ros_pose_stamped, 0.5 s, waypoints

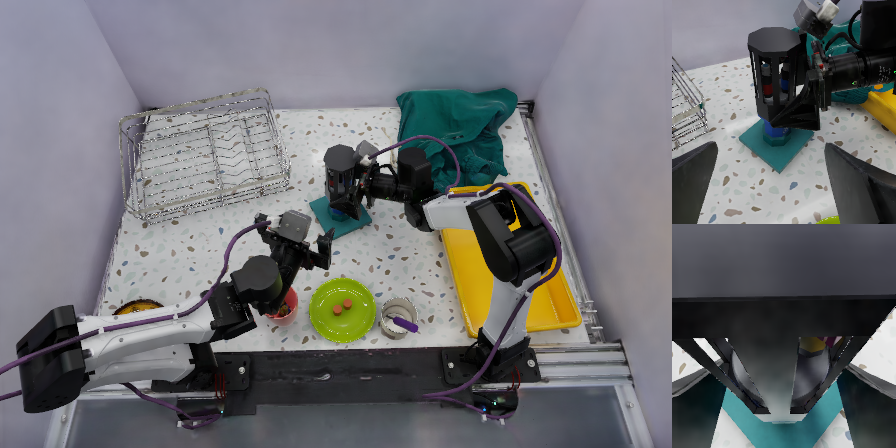R 389 4 120, 35 92 -19, 94 -35 0, 85. L 235 66 229, 92 -39 -2, -39 -92 -1, 85. Camera -178 23 961, 49 -1 -87, -3 -100 0
right_pose: {position: {x: 0.3894, y: 0.0040, z: 0.1196}, orientation: {x: -0.634, y: -0.439, z: -0.524, w: 0.361}}
right_gripper: {position: 0.0851}
left_pose: {position: {x: 0.2348, y: 0.0664, z: 0.2286}, orientation: {x: 0.700, y: -0.147, z: 0.685, w: 0.137}}
left_gripper: {position: 0.0853}

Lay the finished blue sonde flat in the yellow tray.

right_pose: {position: {x: 0.3894, y: 0.0040, z: 0.1196}, orientation: {x: -0.633, y: -0.437, z: -0.528, w: 0.361}}
right_gripper: {position: 0.0443}
left_pose: {position: {x: 0.2349, y: 0.0670, z: 0.2286}, orientation: {x: 0.701, y: -0.145, z: 0.685, w: 0.136}}
left_gripper: {position: 0.0860}
